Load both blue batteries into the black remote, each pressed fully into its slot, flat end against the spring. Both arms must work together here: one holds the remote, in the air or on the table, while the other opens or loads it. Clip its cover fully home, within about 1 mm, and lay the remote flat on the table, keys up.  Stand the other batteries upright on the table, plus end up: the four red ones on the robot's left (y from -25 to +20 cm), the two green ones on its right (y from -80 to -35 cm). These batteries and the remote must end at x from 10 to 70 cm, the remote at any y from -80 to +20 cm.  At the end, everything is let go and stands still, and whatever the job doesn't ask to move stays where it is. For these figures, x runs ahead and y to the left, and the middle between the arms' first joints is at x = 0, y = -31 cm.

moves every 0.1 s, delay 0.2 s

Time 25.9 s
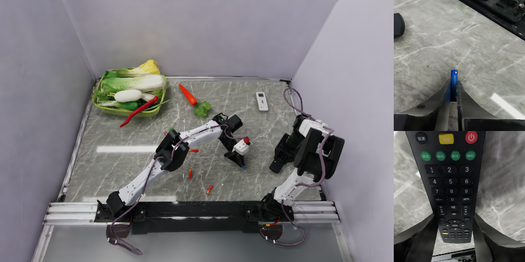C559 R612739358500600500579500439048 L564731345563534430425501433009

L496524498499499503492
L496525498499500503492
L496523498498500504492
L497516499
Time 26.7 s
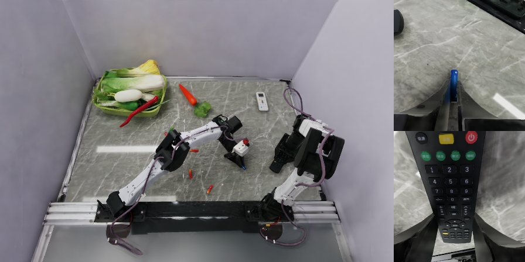C559 R612739358500600500579500439048 L565733345563534431425503433019

L496516498498500503500
L496515498499500503500
L497514498499500503500
L497510498499500502507
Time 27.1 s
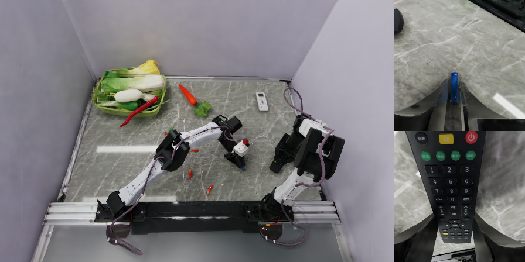C559 R612739358500600500579500439048 L564734345563534430425502433017

L499505500500500501507
L499501501501499500506
hold
hold
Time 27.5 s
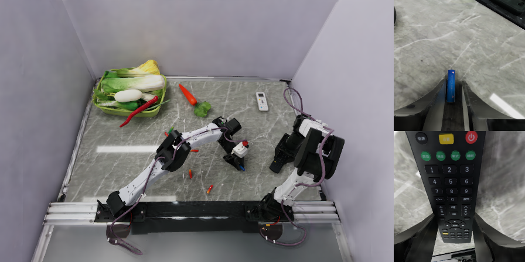C559 R612739358500600500579500439048 L564737345563534430425500434023

L499501502502499503500
R501486500 L496489505502499503500
R501472500 L493476509502499503500
R498460500501498499490 L490464512502499503500
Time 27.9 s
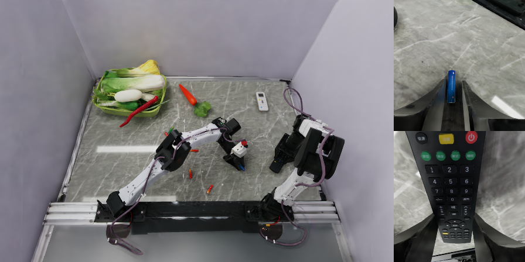C559 R612739358500600500579500439048 L564737345563532429425501434024

R495449500501496499490 L491453511
R486446499503490496490 L484457515496495504509
R478449495503484494490 L475469517490491511509
R472454492503479493490 L470479516485487516515
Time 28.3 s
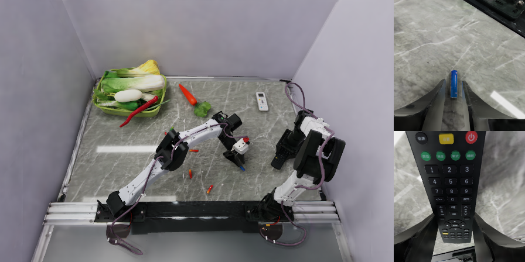C559 R612732362503600506580501440048 L563729347562536431425501433025

R471457492503477491490 L470473517484484517509
R473460493504477490490 L472468516483483516515
R474462495506477490490 L475458517485483514509
R475465497507477489490 L479451519487483511514
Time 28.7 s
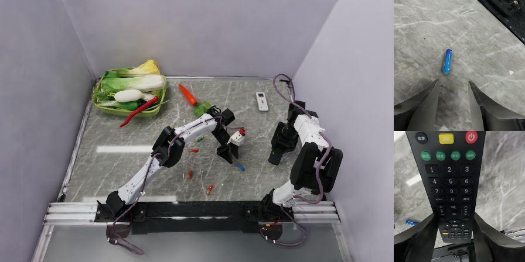C559 R603721364508598515590499457048 L554730352564538433436479426042

R476468497507477489490 L478452519486482511509
R478474498507477487490 L476456518485482512515
R480479499508478487490 L476459518484482512509
R481483500509478486490 L477460519485482511514
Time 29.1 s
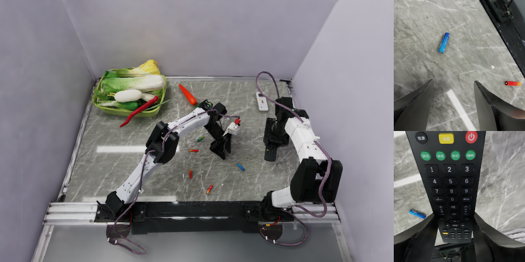C559 R591712366512595530598493481048 L545724357568540439457455422060

R482487501510479486490 L476460517484482512509
R481489503511479485490 L476459516483482512515
R480489506512479486490 L476458515483482511509
R479490508514479486490 L475458515483481511514
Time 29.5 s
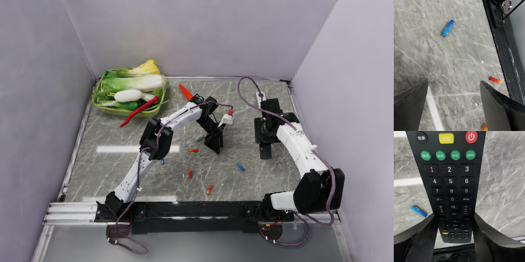C559 R582708367514589543599483503048 L538721364572542445479439424076

R479489510515479487490 L474457515483481511509
R478489511517480487490 L474457515483481510506
R476488513518480488490 L475458515483481510500
R475487515519481488490 L475459514482481509500
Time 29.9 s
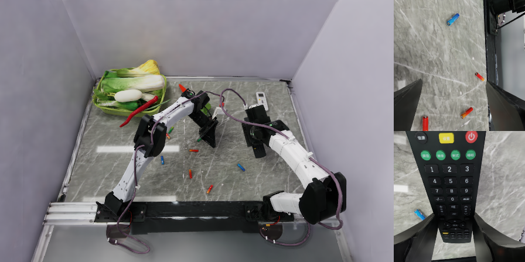C559 R572708369511582557594472522048 L530717369576544452501425434090

R475487516520481489490 L475460513481481509500
R475486517521482489490 L474460513481482509500
R474486517522482489490 L474460513481482509500
R471485518523482490490 L474459514482481508500
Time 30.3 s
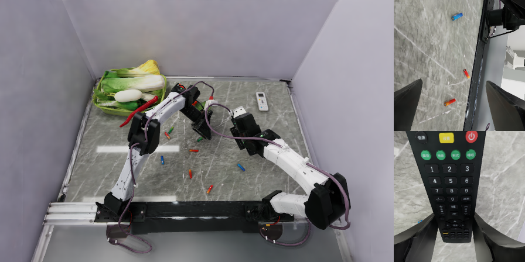C559 R563708371505573569586462534048 L524713374578545457520417449090

R469484519524482490490 L476457515483481508500
R467483520525483491490 L476455516484481507500
R465482521526483492490 L476454516484481506500
R462485522526484493490 L476454517484481506500
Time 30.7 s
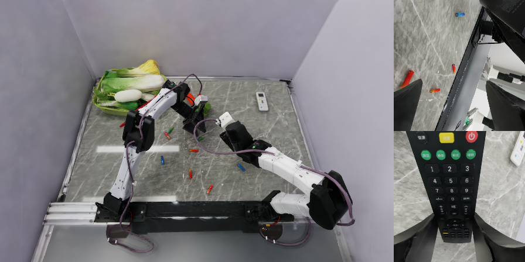C559 R553709373495559580574448543048 L516711378580547462538412473090

R460487522526484493490 L476453517485481505500
R458488522526485495490 L476452517485481505500
R459486521526486497490 L478454515485482504500
R469482519522490500490 L484457511490486503500
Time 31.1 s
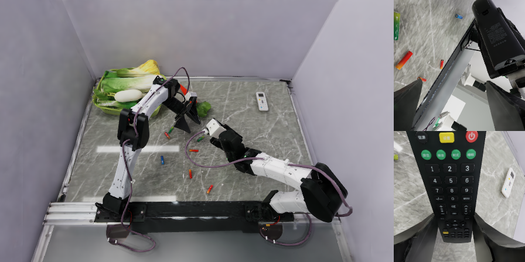C559 R542711376482544588562435545048 L508708384582548468550413498090

R473479517521493501490 L488460508492487502500
R476478515519494502490 L492463505494489501500
R476482512517495501490 L493464504495490501500
R480487509514496500490 L492466503496491500500
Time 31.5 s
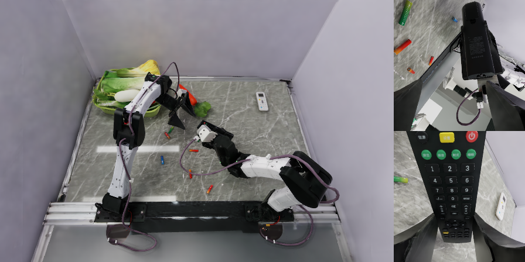C559 R532712380473530592555427540048 L503704388583549472554418518090

R485487508512497500490 L492469503497492500500
R491486507510498501490 L494472501498494499500
R495487506507499501490 L499474499500495498500
R498489504505500500490 L502476496501496498500
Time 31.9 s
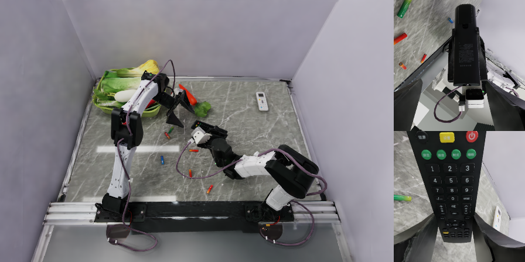C559 R526711382468519593553423534048 L501702390583550475556422529090

R498492504503500499490 L505476494502497498500
R499495503 L508475495504497497500
R499495503 L507475497505498497500
R499496503 L506475498505498497500
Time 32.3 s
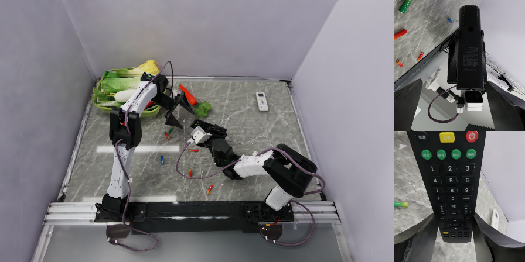C559 R525709383467516593554422533048 L501702388583550476556424534090

R499496503 L506475499506499496500
R499496503 L506475498506500496500
R499497502 L505475497506500496500
R499496502 L505474497506501496500
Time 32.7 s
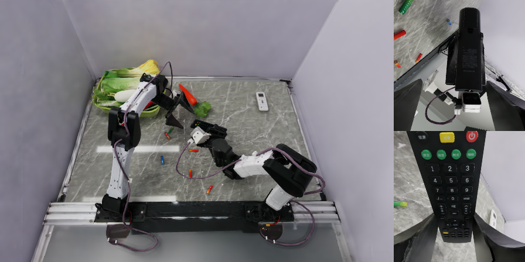C559 R526709383467516593552421532048 L501703389583550477555425536090

R499496502 L505475497506501497500
R499496502 L504482498504501497500
R499497502 L503490500
L501496502
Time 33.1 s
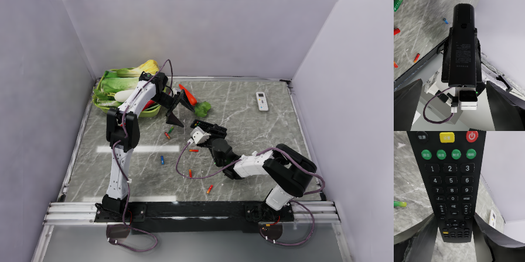C559 R525709383467516593553421532048 L502698388584550479554422532090

L501498502
L501499502
hold
hold
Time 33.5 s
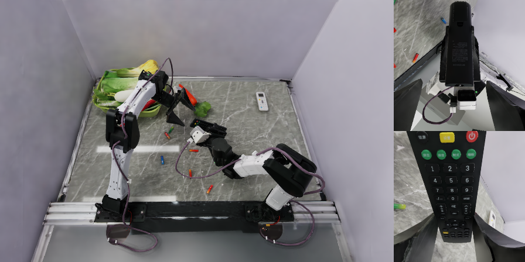C559 R525708383467515593553421531048 L503696388584550480554421530090

hold
L499503500
L499504501
L499504501
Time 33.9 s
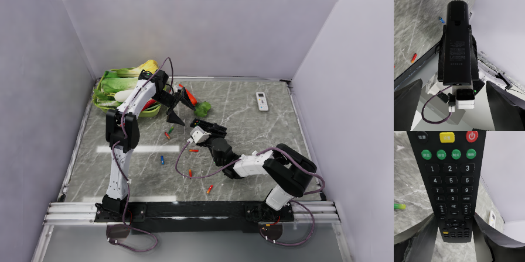C559 R525708383467515593553421531048 L503695388585549480553421530090

L499504501
L499504500
L499505500
L499505501
L499505500
L499504500
L499502500
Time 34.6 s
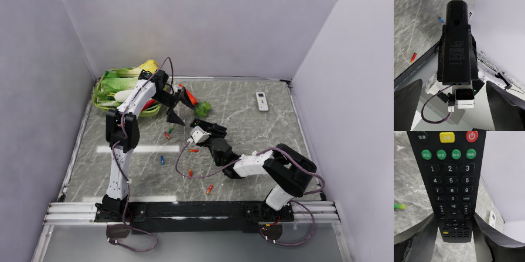C559 R525708383467515593553421531048 L503695388585549480553421530090

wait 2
L507504495
L513507491
L518509488
L521503485
